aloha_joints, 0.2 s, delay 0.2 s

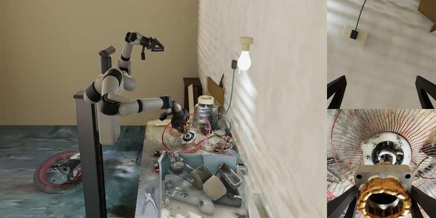R joints -41 70 -41 -128 -36 -28 -51, 427 -111 134, 32 37 -87, 20 87 44, 61. L joints 30 83 128 -128 25 -46 -87, 273 242 498, 93 -2 -36, -9 95 -31, 89. Camera 475 -1756 837, -9 94 -34, 100 10 0
[0.528, 1.444, 2.226, -2.226, 0.429, -0.795, -1.524, 0.99, -0.713, 1.227, -0.717, -2.227, -0.635, -0.493, -0.892, 0.68]

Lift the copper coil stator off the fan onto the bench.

[0.528, 1.444, 2.226, -2.226, 0.429, -0.795, -1.524, 0.99, -0.719, 1.228, -0.706, -2.227, -0.631, -0.506, -0.883, 0.50]
